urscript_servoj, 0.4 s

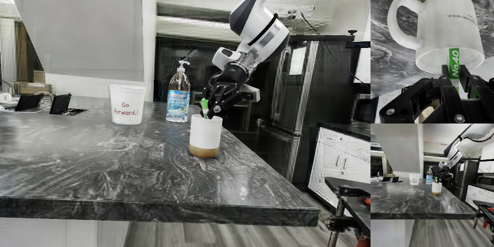R joints -25 17 1 -122 59 127 -126, 585 -96 126, 36 61 -71, -86 51 1, 16. Camera 498 527 211, 23 -96 -19, -96 -25 9
servoj([-0.4314, 0.3039, 0.0259, -2.1241, 1.0344, 2.2106, -2.1965])
rq_move(206)

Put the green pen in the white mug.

servoj([-0.4432, 0.3351, 0.0319, -2.0961, 1.0427, 2.1957, -2.2283])
rq_move(162)
